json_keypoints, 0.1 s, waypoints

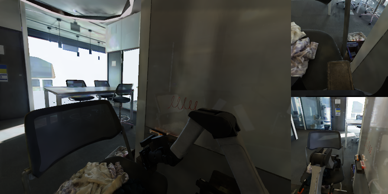R 489 -81 50, 85 -19 -50, -12 -98 17, 47. Camera 119 418 537, 62 -77 -15, -77 -63 5
{"arm": {"points": [387.7, -58.4, 109.3, 493.4, -48.3, 44.0, 485.4, -113.9, 55.3]}}

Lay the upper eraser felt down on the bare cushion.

{"arm": {"points": [381.8, -55.3, 79.9, 481.2, -68.4, 12.9, 477.9, -91.3, 16.5]}}
